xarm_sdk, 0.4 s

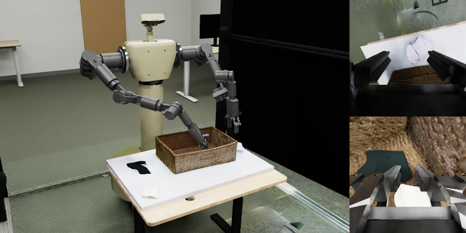R 524 127 36, 28 49 -83, 87 -50 0, 31. L 441 343 111, 2 9 -100, 98 -20 0, 75. Camera 1909 -836 874, -83 44 -34, 47 88 0
right.set_servo_cartesian([524.4, 126.8, 35.9, 179.8, -34.2, 60.2])
right.set_gripper_position(341)
left.set_servo_cartesian([440.7, 343.1, 111.1, 179.8, -5.2, 78.7])
left.set_gripper_position(821)

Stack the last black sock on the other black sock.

right.set_servo_cartesian([527.6, 135.1, 29.8, 180.0, -34.6, 59.5])
right.set_gripper_position(0)
left.set_servo_cartesian([440.6, 343.3, 111.0, 179.9, -5.2, 78.6])
left.set_gripper_position(849)
